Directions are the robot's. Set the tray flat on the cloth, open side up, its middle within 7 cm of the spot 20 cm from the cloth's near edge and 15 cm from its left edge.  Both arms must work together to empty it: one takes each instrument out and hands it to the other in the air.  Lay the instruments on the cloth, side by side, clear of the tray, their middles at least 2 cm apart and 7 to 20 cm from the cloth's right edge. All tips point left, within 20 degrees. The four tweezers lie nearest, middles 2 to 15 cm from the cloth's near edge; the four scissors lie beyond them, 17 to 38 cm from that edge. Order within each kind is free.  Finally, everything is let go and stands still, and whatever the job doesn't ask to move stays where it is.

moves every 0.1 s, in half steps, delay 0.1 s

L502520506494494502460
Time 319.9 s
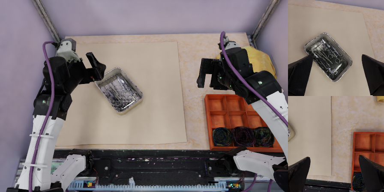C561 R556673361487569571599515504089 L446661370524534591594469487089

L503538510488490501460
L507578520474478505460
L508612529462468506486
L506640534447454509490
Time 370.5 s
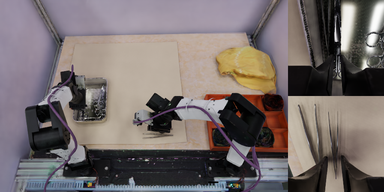C561 R510740335467594499500501600024 L416738363498594533600500505010

hold
hold
hold
hold
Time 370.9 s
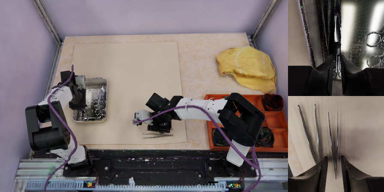C561 R510740335467594498500502600024 L416738363498594533600500505010

R496480506506500506512 L500476500510500501491
R491462510509500513512 L502452498520500503491
R487432515507510520508 L502404500530500504491
R483404521504518528500 L504358506538498504491
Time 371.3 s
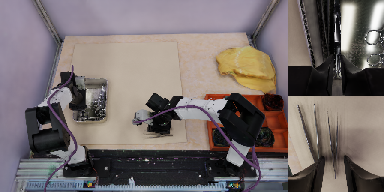C561 R510740335467594499500501600035 L416736362498594535600501505010

R478398531498536540500 L536352532549494485491
R476408541489550549500 L571366548554490465491
R474424543483558557500 L607400558555490441491
R470436542478560563500 L627420563556492427491
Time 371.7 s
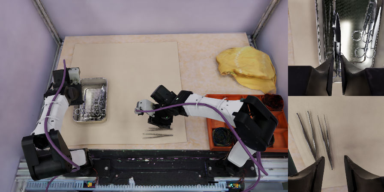C561 R509730339457590505511500599036 L417719365498585553600499506010

R470440538476558567500 L645426564557500417491
R472436536474556571500 L651422561555506413491
R472426542474552575500 L655404557555514409491
R471416546476550577500 L655388551553520407491
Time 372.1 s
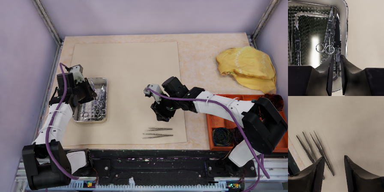C561 R508724348438577514542518589036 L437714371524567571592462505010

R473404549475544581500 L656376535549530407491
R477398549475540583500 L657366523545538406491
R483390549475536587500 L656364503539548408491
R491382548477532587500 L653370489531556412491
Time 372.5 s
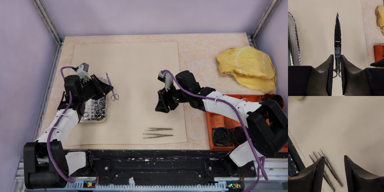C561 R507716356422558523554544571036 L457705375553538576569429487010

R500372544477526589500 L650372466525564417491
R506360542481520591500 L645370452522570423491
R518350537481512593500 L638374438518572433491
R528346534483504593500 L628384429515572443491
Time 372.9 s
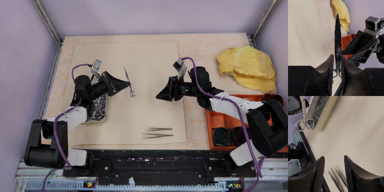C561 R508705366411532534546572552036 L478696373580510559533411470010

R535354522483494587500 L612398440514556459491
R537366510483486579500 L601406456518542469491
R509392490489482559500 L576418474519524479491
R483412479496482544500 L557434487515512485491
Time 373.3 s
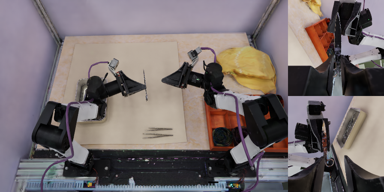C561 R513690374407504537520589542036 L494690366593496538510407466010

R472434472503486526500 L532452496511504489491
R471448478507490518500 L518460503509500490491
R475456485511494513500 L512462509507498490491
R474462493514496509500 L510464509507498490491
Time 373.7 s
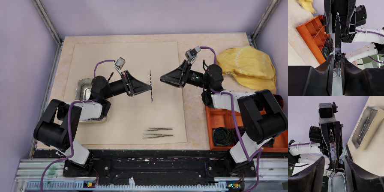C561 R511683372406492532504593536036 L500686363595492531504408462010

R472468496512500507500 L510462507507500490491
R470470500512502507500 L510462507508500492491
R470474500510502507500 L508464504508500492491
R470478504510504505500 L506476502506500494491
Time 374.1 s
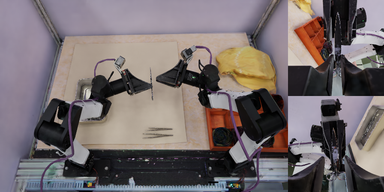C561 R506682371405490529501593537036 L500684364594489531502408460010

R476478505510504505500 L502488500
R480476505510504505500 L500496498
R490478505510504505500
R494480504510504503500
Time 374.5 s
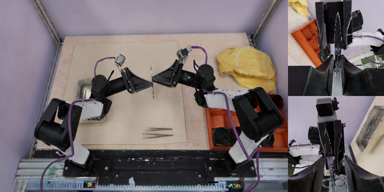C561 R502681371405489529501593537036 L501681364594486531500409459010

R498482502510504503500
R500480502510502503500
R500478500510502505500
R500478500510502505500
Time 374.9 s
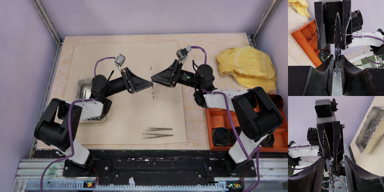C561 R501682371405490530502593536036 L501681364594486531500409459010

R500478500510502505500
R500480498510500505500
R500480498510500503500
R500484498508500502500
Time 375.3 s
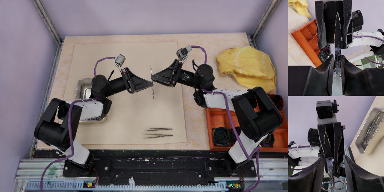C561 R501681372405489531501593538036 L501681364594486531500409459010

R500488496
R500492496
R502494496
R502494498
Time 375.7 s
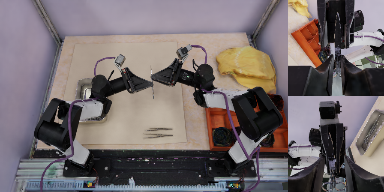C561 R501680372406487530501592540036 L501681364594486531500409459010

R502494498
R502496498
hold
hold
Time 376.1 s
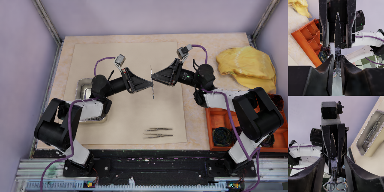C561 R501679371406487530500591541036 L501681364594486531500409459010

R500504500
R500504500
R500504500
R500504500
R500504500
R500504500
R500504500
R500504500498500500464
R500504500498500500464
